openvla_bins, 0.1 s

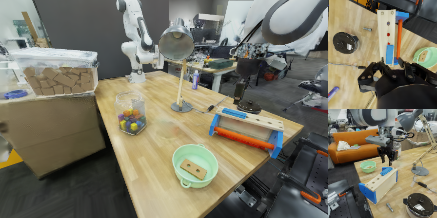R 316 -38 553, 2 87 49, -61 40 -69, 57. Camera 437, -2 -87 -49

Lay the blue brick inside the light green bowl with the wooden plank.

128 136 132 128 128 127 164
